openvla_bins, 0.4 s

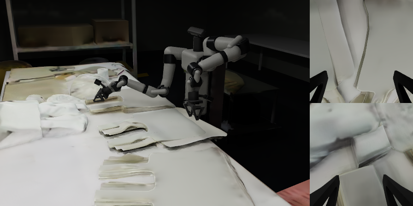R -412 -29 2177, -82 51 25, 2 -42 91, 59. L 205 70 1655, 4 98 18, 28 17 -94, 89. Camera 820, 0 -94 -34

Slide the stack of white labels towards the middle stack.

125 127 134 123 134 132 170 128 128 128 128 128 128 255
